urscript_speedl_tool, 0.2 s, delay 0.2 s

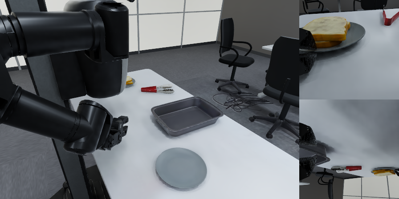R -100 486 651, 22 42 88, 10 -91 40, 20. L -307 606 1332, 79 54 29, -50 84 -19, 5. Camera 624, 0 49 87, 100 0 0

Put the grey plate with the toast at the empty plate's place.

speedl(in_tool([0.000, 0.000, 0.000, 0.00, 0.00, 0.00]), a=5) # right
rq_move(200) # right
speedl(in_tool([0.001, -0.026, -0.023, 0.31, 0.01, -0.02]), a=5) # left
rq_move(255) # left
